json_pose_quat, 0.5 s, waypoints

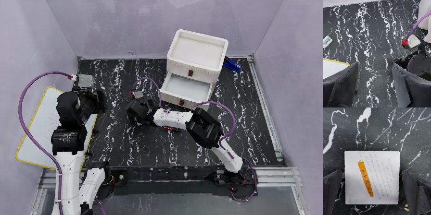R 324 146 20, 66 24 -71, 36 -93 3, 91. L 251 286 323, 94 -14 -31, -14 -99 -1, 54. Camera -178 32 975, 50 0 -87, -1 -100 -1
{"right": {"position": [0.324, 0.146, 0.020], "rotation": [0.060, -0.907, -0.176, -0.378], "gripper": 0.091}, "left": {"position": [0.251, 0.286, 0.323], "rotation": [0.041, 0.807, -0.060, 0.586], "gripper": 0.054}}

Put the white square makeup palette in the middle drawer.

{"right": {"position": [0.323, 0.145, 0.026], "rotation": [0.059, -0.907, -0.177, -0.378], "gripper": 0.062}}
